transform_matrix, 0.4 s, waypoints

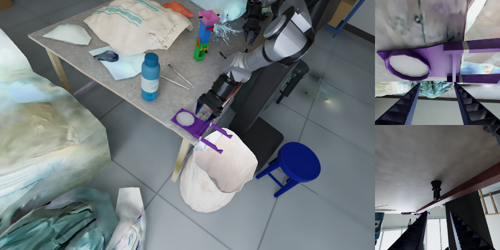R 237 -194 85, -42 56 -72, -81 -59 2, 43. L 24 569 68, 5 40 -92, -100 -4 -7, 62. Camera -246 1158 868, 29 -51 -81, -72 -67 17
right matrix: 0.413 -0.806 -0.424 0.237 -0.585 -0.591 0.555 -0.194 -0.698 0.018 -0.715 0.085; gripper: 0.043
left matrix: 0.067 -0.997 0.046 0.024 -0.916 -0.043 0.398 0.569 -0.395 -0.069 -0.916 0.068; gripper: 0.062

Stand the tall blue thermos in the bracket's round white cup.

right matrix: 0.412 -0.806 -0.425 0.237 -0.584 -0.591 0.556 -0.194 -0.699 0.019 -0.715 0.085; gripper: 0.042
left matrix: -0.107 -0.941 0.322 0.123 -0.722 0.296 0.626 0.569 -0.684 -0.166 -0.710 0.087; gripper: 0.103
